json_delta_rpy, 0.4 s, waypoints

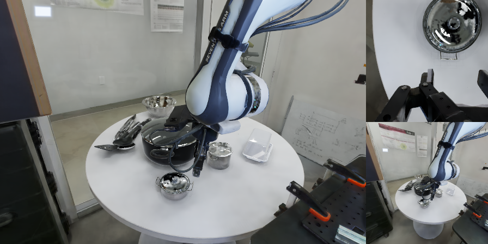R 426 227 111, 7 10 -99, 73 -69 -1, 58. Camera 37 552 518, 74 -51 -45, -56 -83 3

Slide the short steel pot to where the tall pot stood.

{"arm": {"position": {"x": 1.8, "y": 5.0, "z": -54.6}, "rotation": {"roll": -0.3, "pitch": 0.1, "yaw": 0.3}}}
